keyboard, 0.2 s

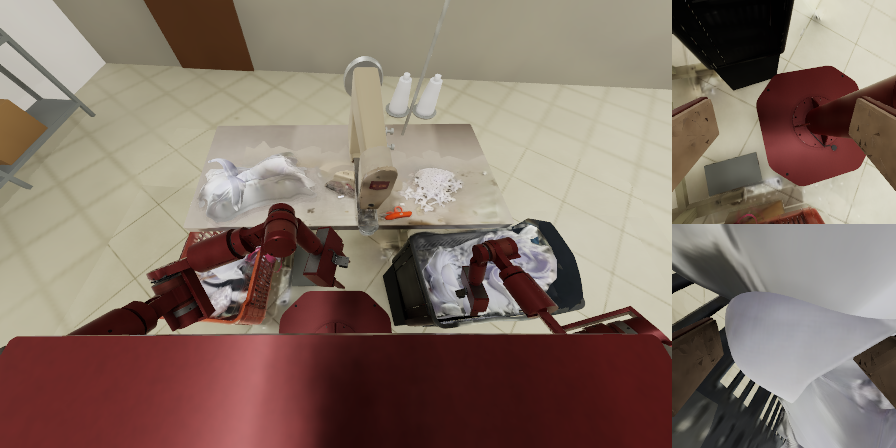R 520 875 99, 26 87 -42, 16 39 91, 74. L 22 643 161, 49 84 -22, -22 -13 -97, 74. Base. Head 0 63. Camera 703, 0 89 45, 100 0 0

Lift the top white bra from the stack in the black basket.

R> x6 L> x1
